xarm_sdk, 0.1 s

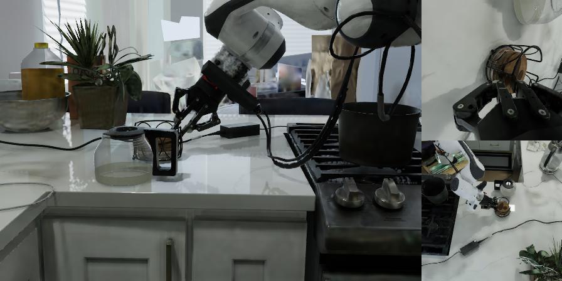R 846 -35 65, 35 51 -79, 38 69 62, 14. Camera -112 653 295, 75 -62 -21, -64 -77 1
arm.set_servo_cartesian([846.2, -35.1, 64.7, 141.8, 2.7, 148.6])
arm.set_gripper_position(146)

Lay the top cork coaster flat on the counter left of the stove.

arm.set_servo_cartesian([838.4, -32.2, 145.4, 142.2, 1.7, 147.4])
arm.set_gripper_position(4)
